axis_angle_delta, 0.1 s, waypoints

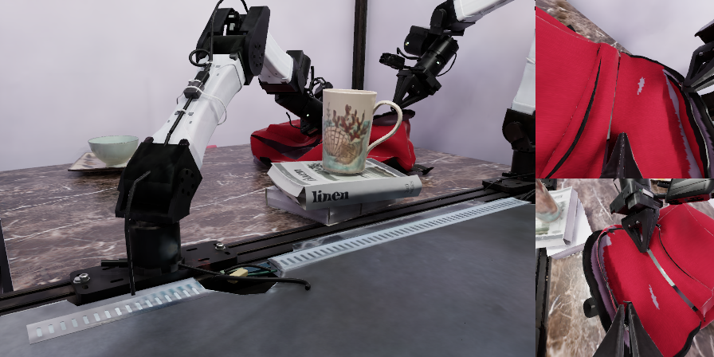R 271 -288 152, 14 65 -74, 98 -21 0, 8. L 338 -172 94, 0 -86 -51, -81 -30 50, 0. Camera -552 563 269, 83 -49 -25, -51 -86 -1

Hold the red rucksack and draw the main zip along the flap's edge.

right position: -0.8 0.6 0.4; rotation: 0.52 -0.11 0.84 17.1; gripper: 0.0
left position: -0.6 -0.5 -1.1; rotation: 0.88 -0.48 0.02 1.6
